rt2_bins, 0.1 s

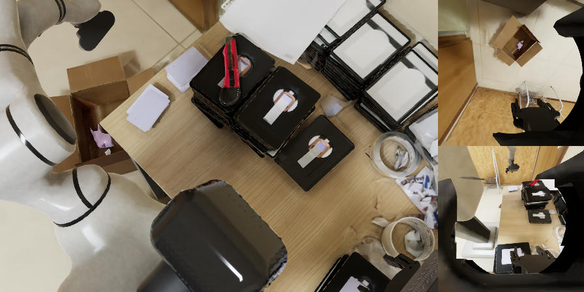R 256 -191 203, -2 47 -88, 100 5 0, 61. L 165 706 20, -14 56 -81, -97 -26 -1, 61. Camera 40 -37 1011, 21 22 -95, 73 -69 0

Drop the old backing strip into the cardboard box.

0 128 128 128 128 128 128 1 128 118 130 124 128 128 27
